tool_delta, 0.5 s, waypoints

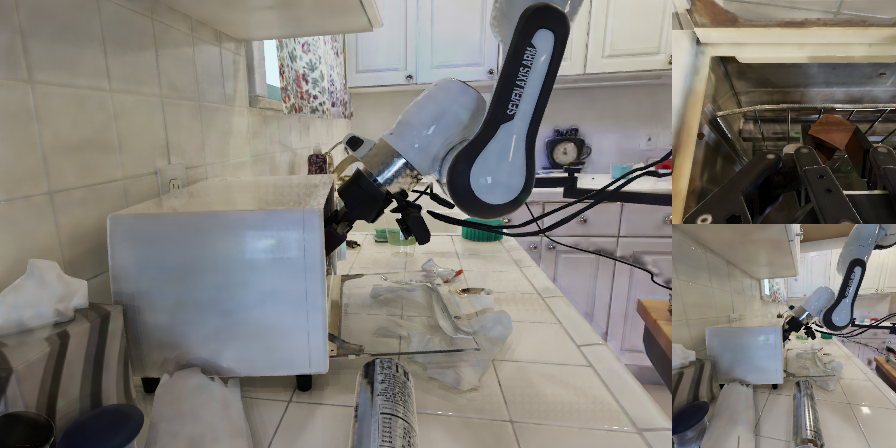R -57 195 617, -70 72 3, -4 0 -100, 30. Camera 278, -1 22 98, 100 3 0

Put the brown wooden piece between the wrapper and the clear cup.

R508500462500502500470
